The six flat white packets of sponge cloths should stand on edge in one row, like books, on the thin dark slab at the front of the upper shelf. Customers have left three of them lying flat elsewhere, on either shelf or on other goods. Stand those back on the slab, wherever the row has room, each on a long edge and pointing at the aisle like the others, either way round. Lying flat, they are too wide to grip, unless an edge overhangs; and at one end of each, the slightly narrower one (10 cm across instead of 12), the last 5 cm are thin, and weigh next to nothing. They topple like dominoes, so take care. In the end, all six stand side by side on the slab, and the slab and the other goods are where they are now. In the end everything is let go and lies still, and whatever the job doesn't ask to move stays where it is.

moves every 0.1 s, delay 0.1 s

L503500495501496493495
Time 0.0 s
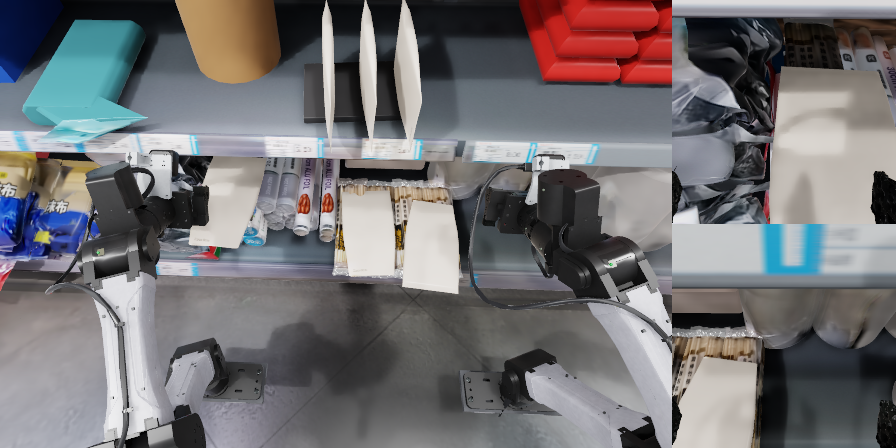C559 R576654354504554584600502494094 L425657360507555583600499492094

L505500490502491487495
L507500485503487481492
L508497483505485479495
L507497484505484477493
L506498485505483476495
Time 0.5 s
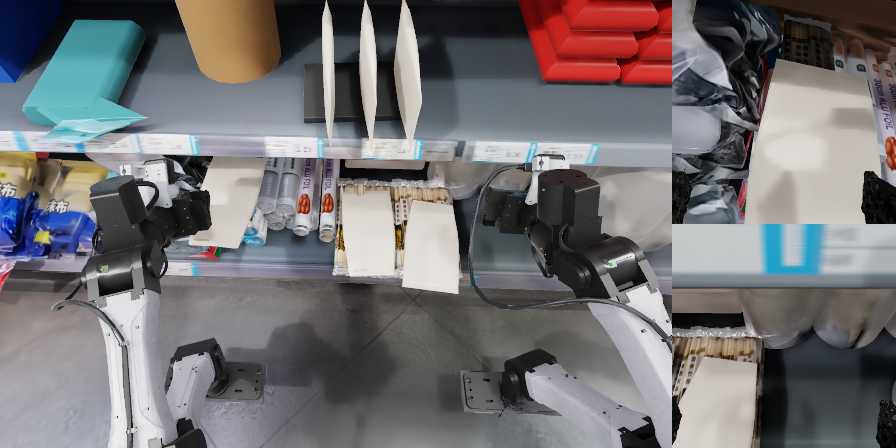C559 R576654354504554584600502494094 L428658356507553585598483502084

L503498487505482475492
L503497487505482475494
L501497487506481475492
L500498486506481475495
L498500486505481475493
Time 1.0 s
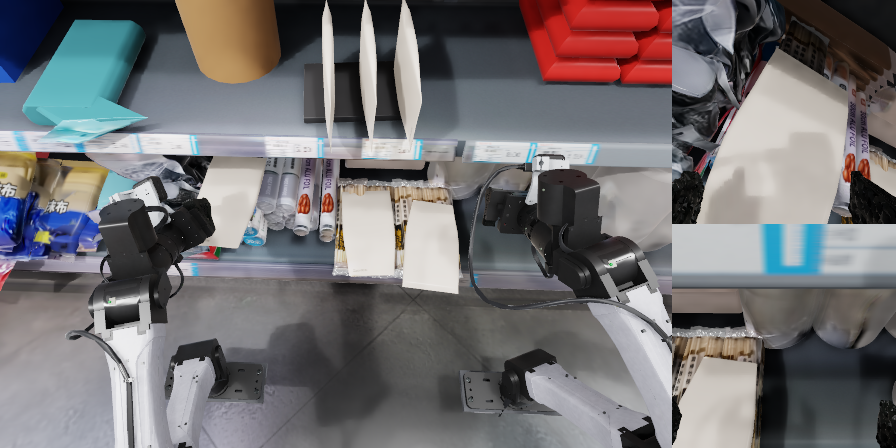C559 R576654354504554584600502494094 L431659349506548587587455519072

L497500486504481475495
L497502486504482475492
L498506486503483476494
L497507485503483476492
L497508485502483476495
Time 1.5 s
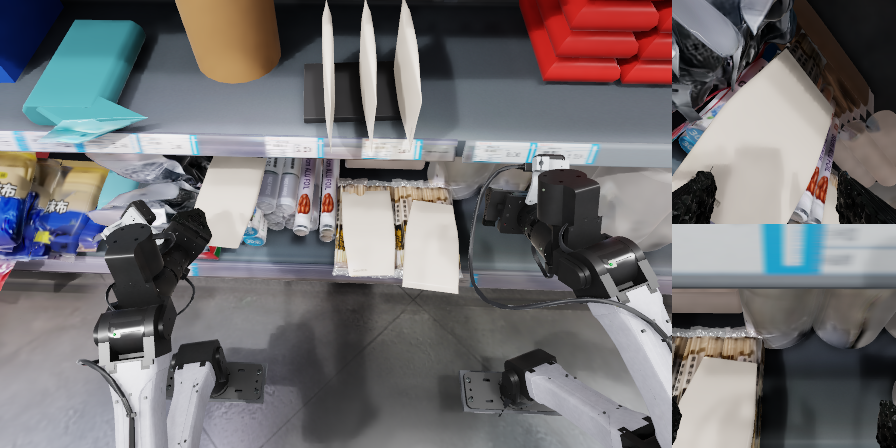C559 R576654354504554584600502494094 L432659344503542591566431530060

L495509486502483476493
L494510486502483476495
L493509487503483477492
L493508488503485478494
L493507490502487483500
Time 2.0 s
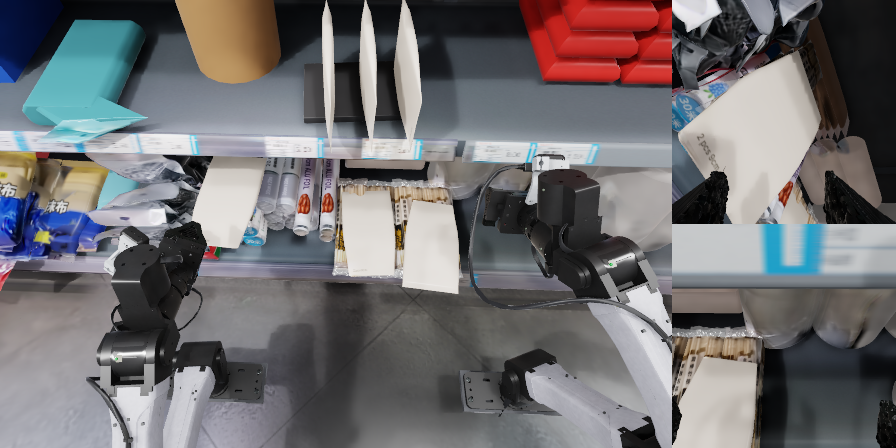C559 R576654354504554584600502494094 L432662339500539592539415535048

L493506491502488483495
L494505491503489483495
L495505490504489482493
L496505490505489482495
L496504492503491487500
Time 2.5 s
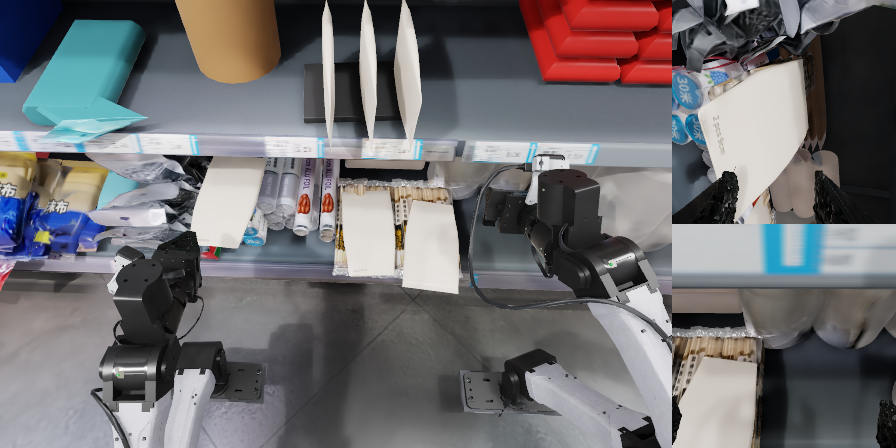C559 R576654354504554584600502494094 L431663336498535594515408535038

L494503495501493492500
L490502497500492496500
L491502497500494498500
L496502497500497499500
L497502497
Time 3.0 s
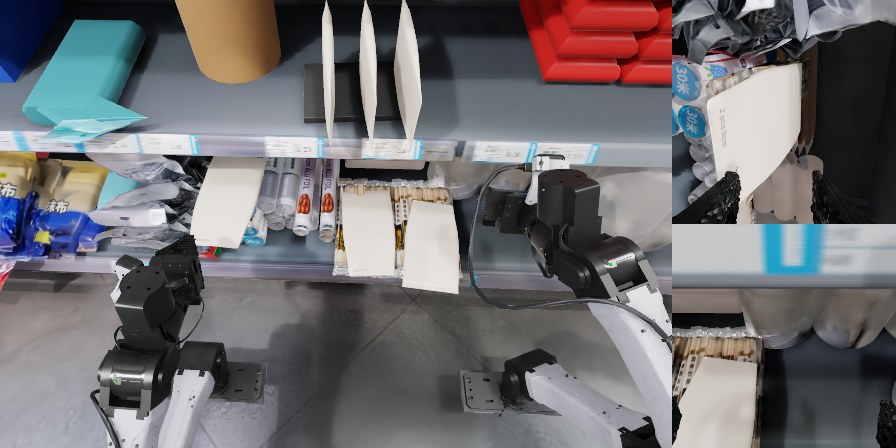C559 R576654354504554584600502494094 L431664335497534594506406534037

L497502498
L497501498
hold
hold
hold
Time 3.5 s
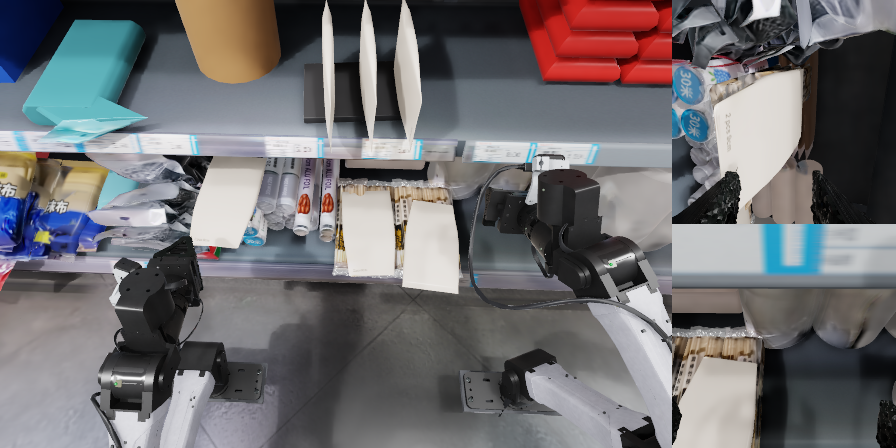C559 R576654354504554584600502494094 L430664335495534594504406534037

hold
L502505507504499499500
L502510515508497498500
L508519519508499498500
L507517521510498497500
L502502515510496497500
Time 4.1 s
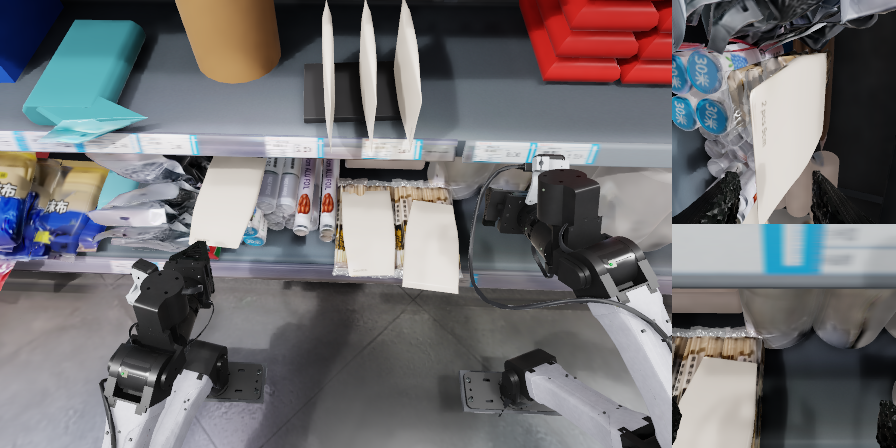C559 R576654354504554584600502494094 L434674338500535594506407535037

L499495519508496498500
L499490524507496499500
L499493529505497499500
L503494531503499500500
L503494528502500500500
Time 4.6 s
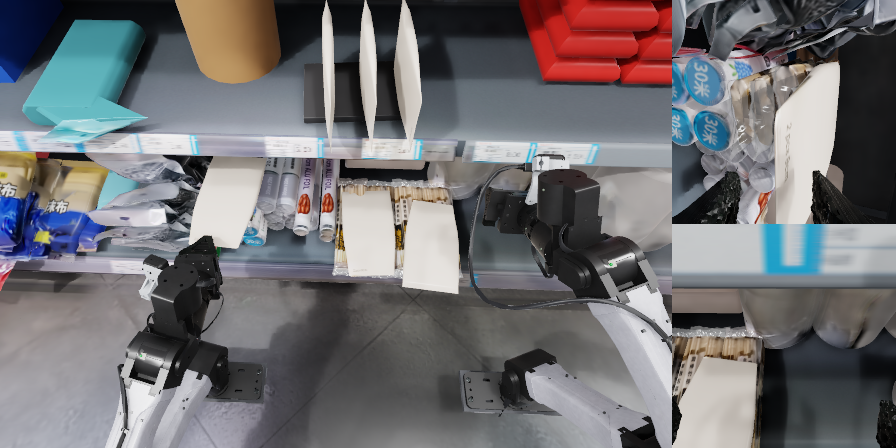C559 R576654354504554584600502494094 L434679344495534594504406535037

L505496527501501501500
L503498515502501501495
L502498504503501501495
L502496498504502500492
L502496496503502500492
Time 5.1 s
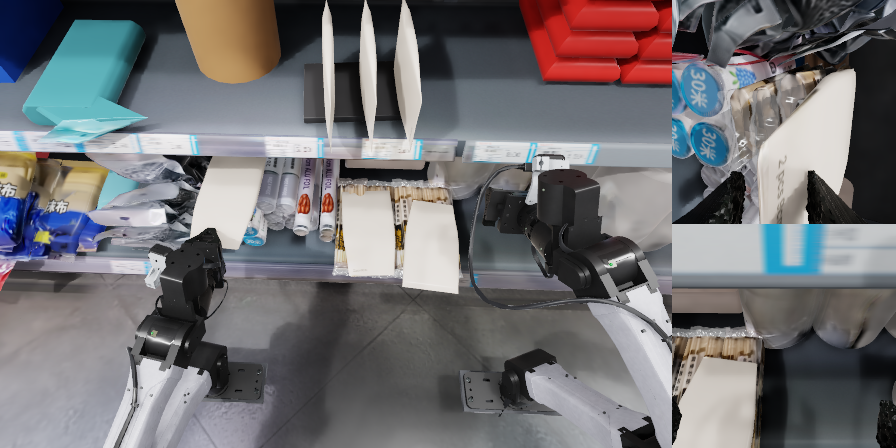C559 R576654354504554584600502494094 L434681349494536593504407537031

L503488501500502501492
L503480504498502501492
L504470507498502501492
L504463508500502501492
L503464508500502501492
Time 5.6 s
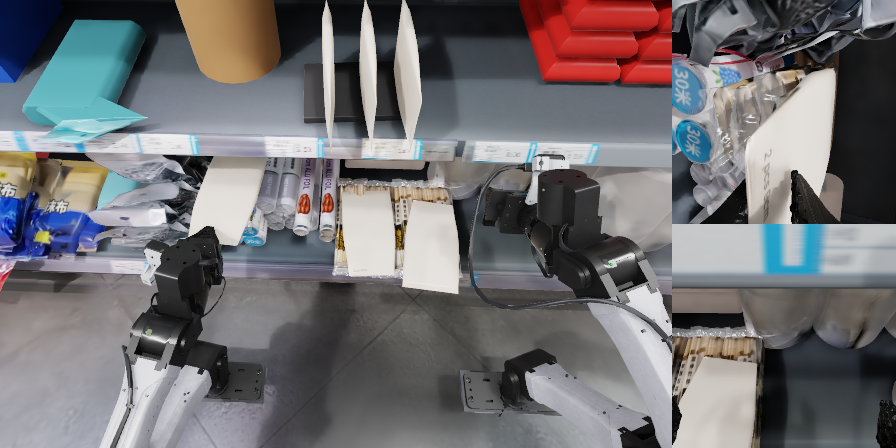C559 R576654354504554584600502494094 L434675350494536593504407536016

L503467508500502501494
L502468505500501501495
L501470503499501501495
L501469494500501501495
L501468488500501501500
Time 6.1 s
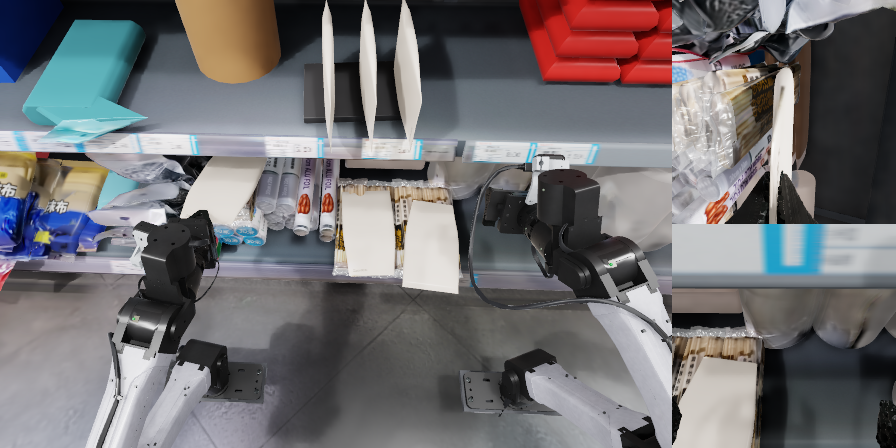C559 R576654354504554584600502494094 L434662351494534594504406534004

L501473490
L500480494
L498490498
L498492500501499500506
L499489501
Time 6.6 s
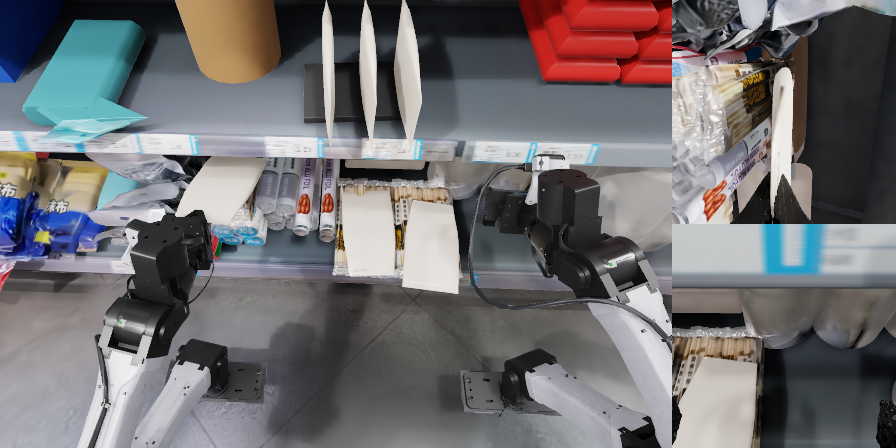C559 R576654354504554584600502494094 L434658349496536593505407536002

L499488501
L499489501
L499492502
L499496502
L499498502
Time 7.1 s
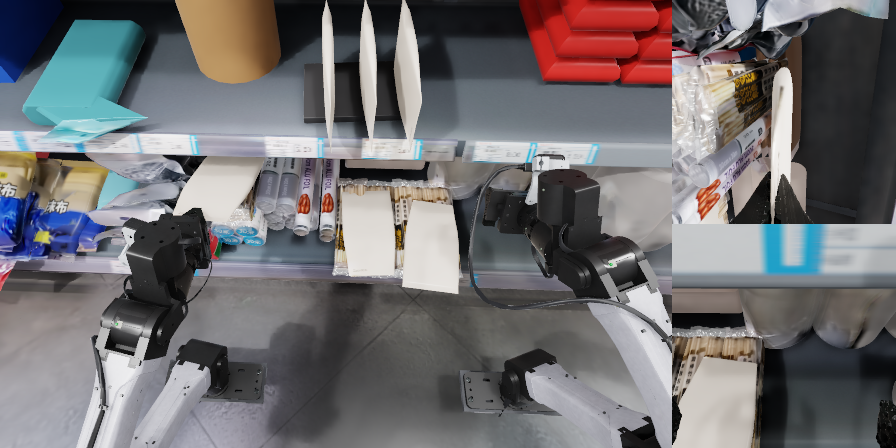C559 R576654354504554584600502494094 L434655348495534594504406534002

L499498501
L500498501
L500498501
L500498501
L500498501
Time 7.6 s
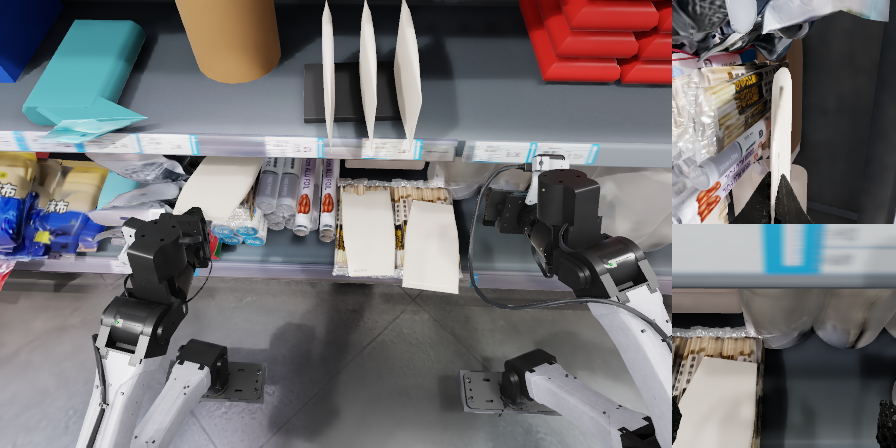C559 R576654354504554584600502494094 L434656349495534594505406535002

L500498501
L501498501
L501498501
L500498500
L498494486500501503500
L496491472500504507500
L493490458499505511500
L493499461496505511500
L494505459494506512500
L495512458491507514500
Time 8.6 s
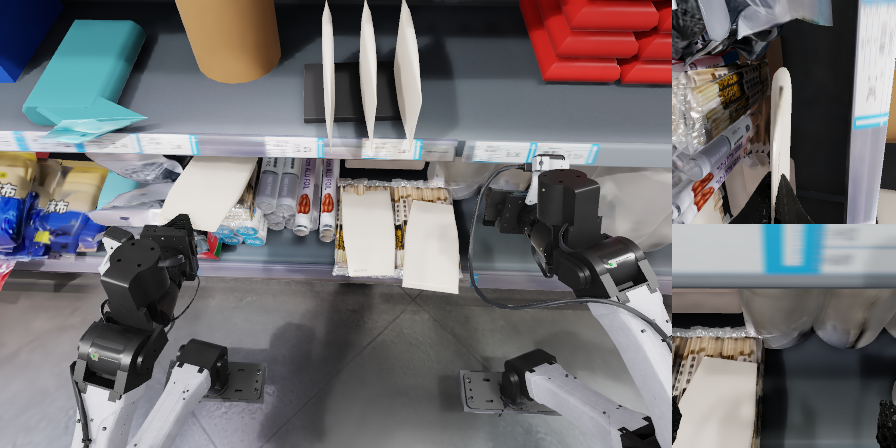C559 R576654354504554584600502494094 L432647339496528596511405528002

L495512451491509515500
L497511458492509513500
L499511459492509513500
L499513458491509514500
L499509452493510515500
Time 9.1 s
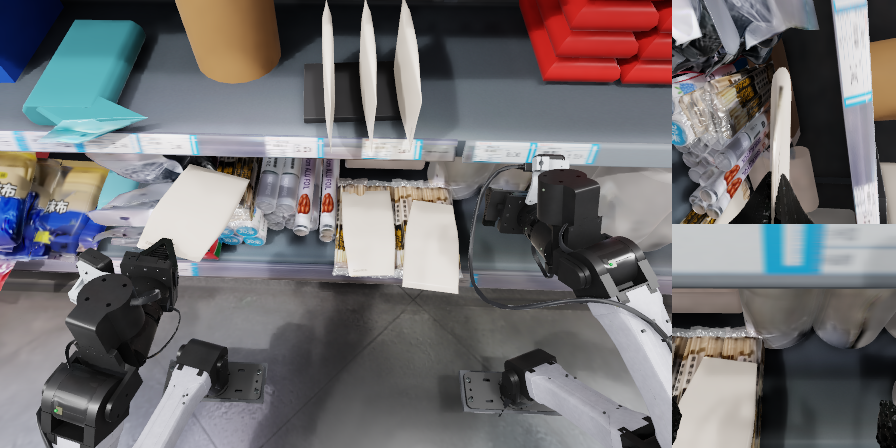C559 R576654354504554584600502494094 L429644325497528596525407528002

L501510461494509512500
L501501456497510515500
L501493450499510518500
L501471453503509522500
L502460463505508524500
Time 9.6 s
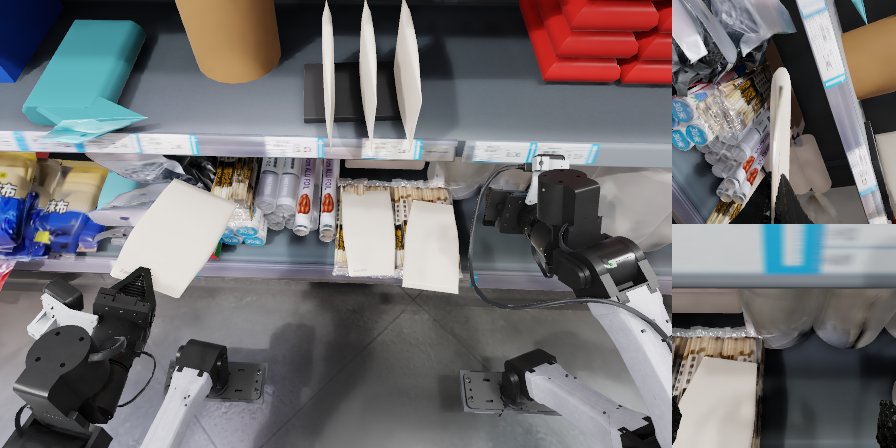C559 R576654354504554584600502494094 L426635309499522598541411521002

L503456486504508526500
L505456507501508526500
L505455525501507526500
L504451532504506525500
L502446536509505524500
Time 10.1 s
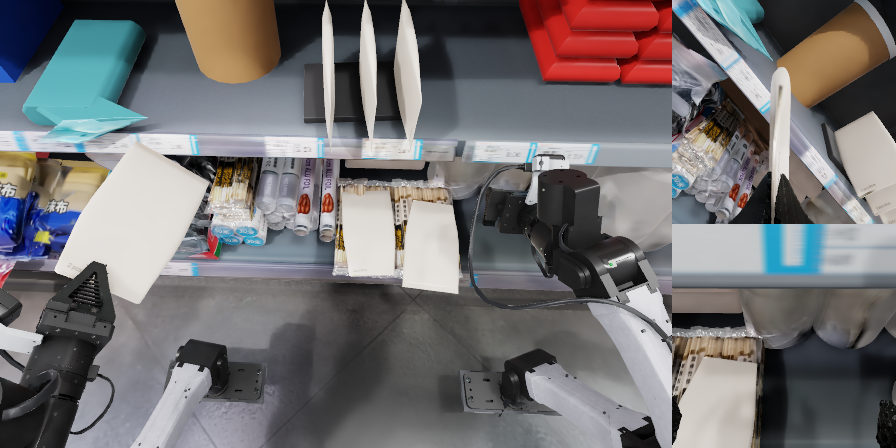C559 R576654354504554584600502494094 L425611303501507600564423505002

L500440538514503523500
L498437538517500523500
L496434538520497522500
L497439536520495521500
L499444534520493521500
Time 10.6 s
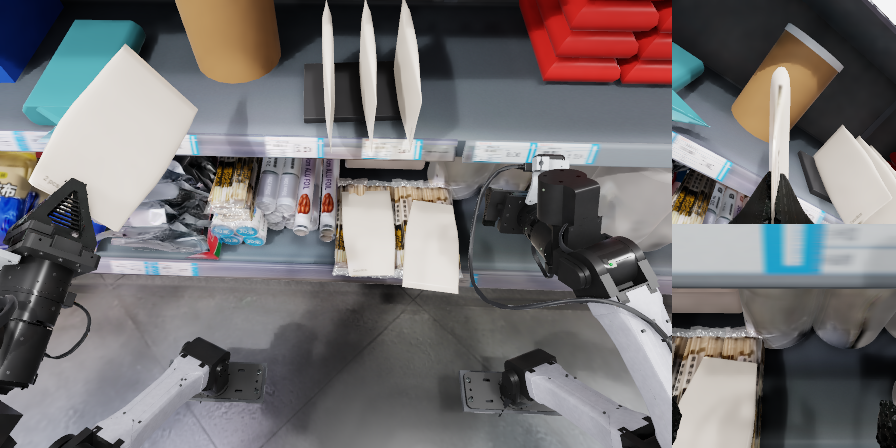C559 R576654354504554584600502494094 L427588317509490599581443487002

L502452531518490520500
L504458529516488520500
L517476527510491519500
L529491525505494519500
L530501520502494517500
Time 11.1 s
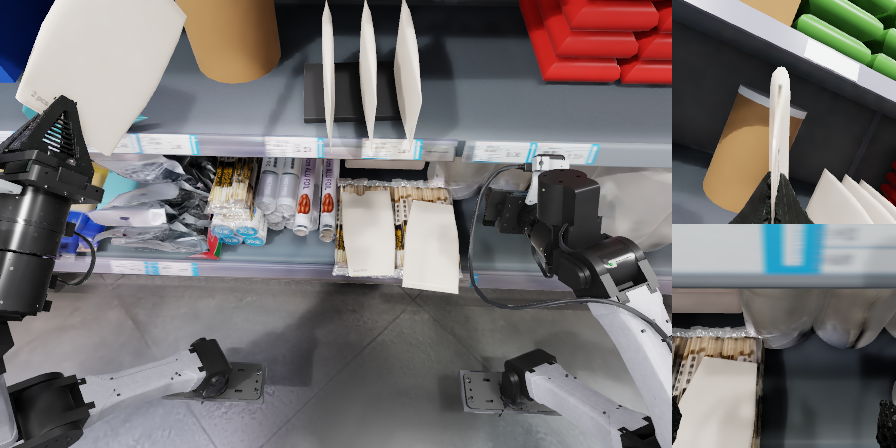C559 R576654354504554584600502494094 L431571328512470595591464478002

L540511517500496517500
L546518515498497518500
L544522510497493517500
L506512507498484511500
L506505508499485507500
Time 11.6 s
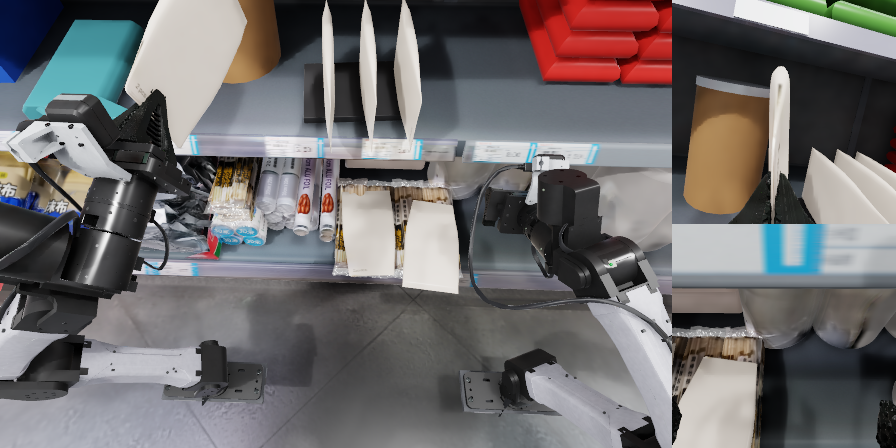C559 R576654354504554584600502494094 L450575333517472595596483478002

L523504510499489509500
L546508514499491514500
L551511513499494517500
L550507514500495516500
L542500515501496512500
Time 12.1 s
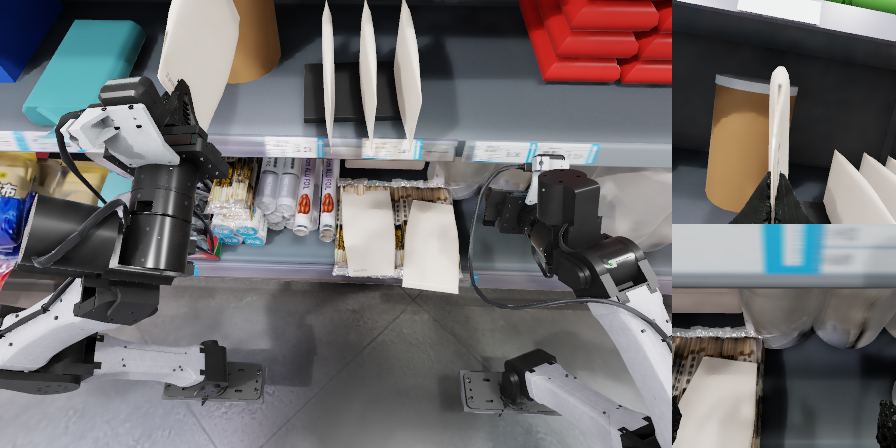C559 R576654354504554584600502494094 L458576337504476597599487493002

L539494517501496509500
L543492518501497508500
L546495519501498508500
L542498518501499508500
L541500519501499508500
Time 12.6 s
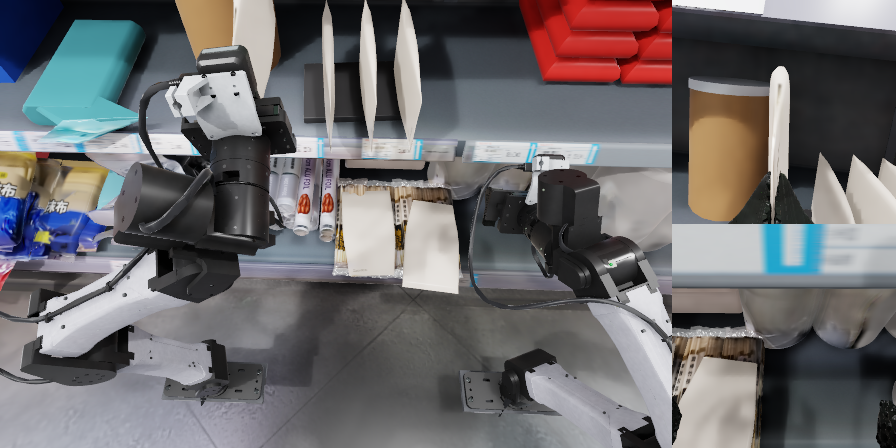C559 R576654354504554584600502494094 L475574344498477597600492501002

L539499520501500507500
L533499517502501506500
L538503519501501508500
L539505519501502509500
L536504517501503509500
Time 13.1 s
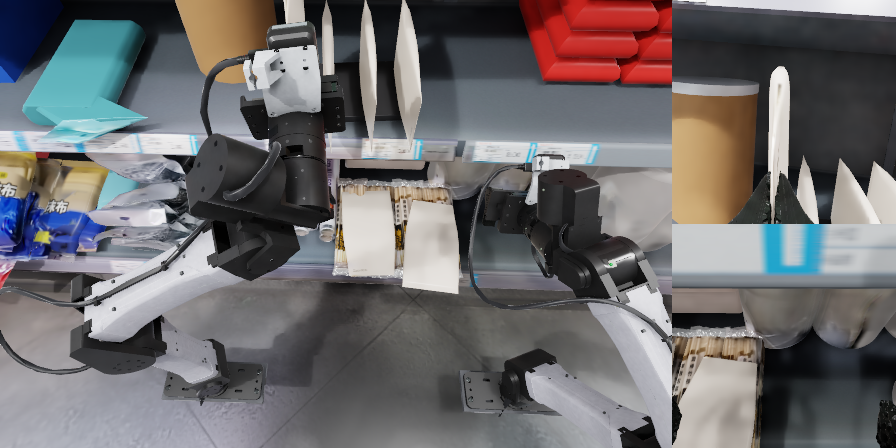C559 R576654354504554584600502494094 L486573351493478597600493506002

L535506516500503510500
L533505513500504510500
L531505513500504510500
L530508512500504511500
L529509511500503511500
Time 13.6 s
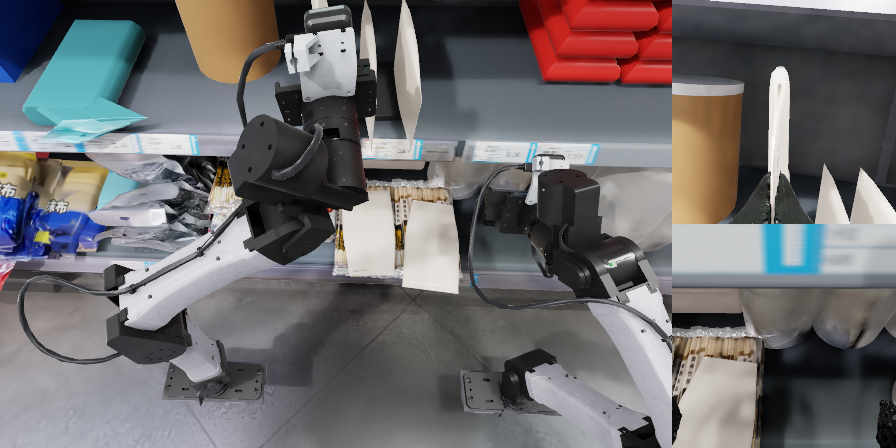C559 R576654354504554584600502494094 L493573355491478597599492507002

L528508510500504511500
L526507509500504511500
L524506509500503511500
L523506509500503510500
L524508509500503511500
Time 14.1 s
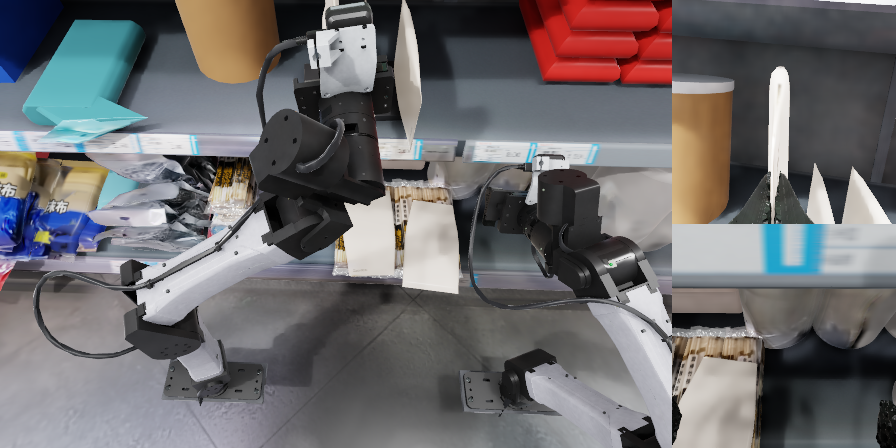C559 R576654354504554584600502494094 L497573357491478597599492507002

L522509508500503511500
L519508507500503511500
L516506506500503511500
L515506506500503510500
L515506506500503511500
